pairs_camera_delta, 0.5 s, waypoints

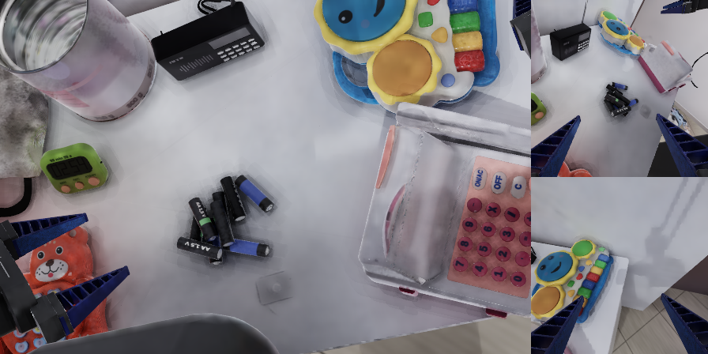R 267 -187 703, -14 -55 82, 87 -46 -16, 103. L -167 67 815, 83 -42 36, 53 45 -72, 103. Camera 835, -30 -24 -92

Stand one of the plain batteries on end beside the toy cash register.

L: position x=+97 y=-11 z=-18 rotation rx=-0.6 ry=-16.4 rz=+23.5
